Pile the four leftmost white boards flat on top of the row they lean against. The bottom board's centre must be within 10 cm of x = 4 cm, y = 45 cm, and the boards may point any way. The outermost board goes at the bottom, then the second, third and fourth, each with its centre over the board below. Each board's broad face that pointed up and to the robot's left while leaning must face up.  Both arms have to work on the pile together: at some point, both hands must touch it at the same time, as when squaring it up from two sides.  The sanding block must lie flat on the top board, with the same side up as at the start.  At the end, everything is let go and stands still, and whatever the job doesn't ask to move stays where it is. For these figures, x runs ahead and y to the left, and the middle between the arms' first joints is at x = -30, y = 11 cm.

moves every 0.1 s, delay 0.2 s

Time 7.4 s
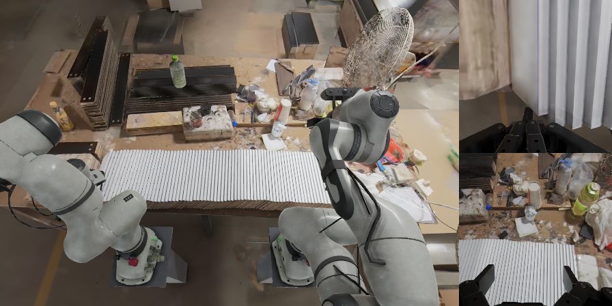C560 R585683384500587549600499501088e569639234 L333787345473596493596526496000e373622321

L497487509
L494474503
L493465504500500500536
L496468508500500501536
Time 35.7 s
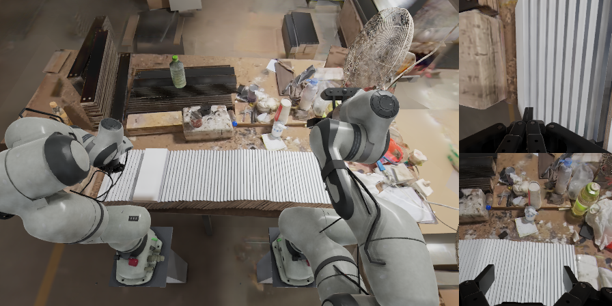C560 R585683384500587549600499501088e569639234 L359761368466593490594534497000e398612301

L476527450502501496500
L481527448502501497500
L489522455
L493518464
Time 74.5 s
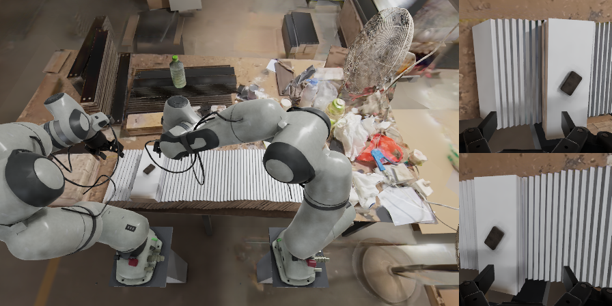C560 R434741379477597493597523496088e540624327 L373740381521597493598478499086e390613288

hold
hold
hold
hold
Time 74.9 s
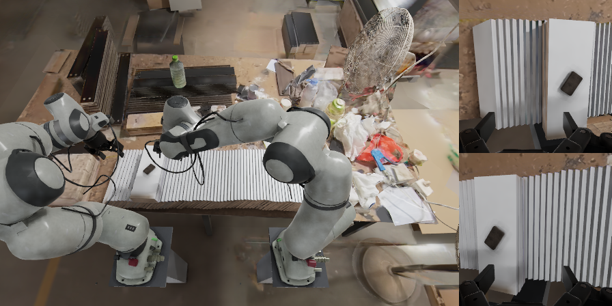C560 R434741379477597493597523496088e540624327 L373740381521597493598478499088e390613288

hold
hold
hold
hold
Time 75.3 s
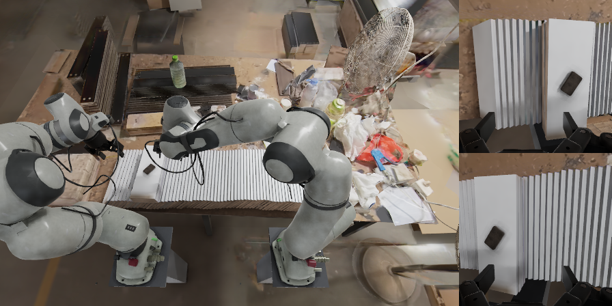C560 R434741379477597493597523496088e540624327 L373740381522597493598478499088e390613288

hold
hold
hold
hold
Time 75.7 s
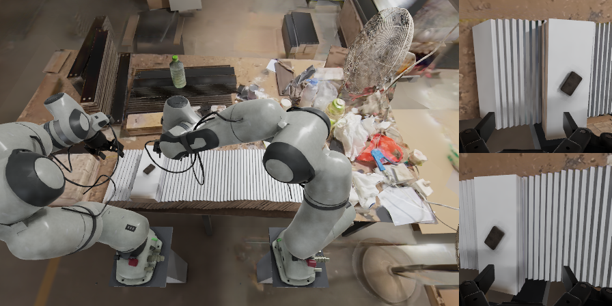C560 R434741379477597493597522496088e540624327 L373740381522597493598478499088e390613288

done
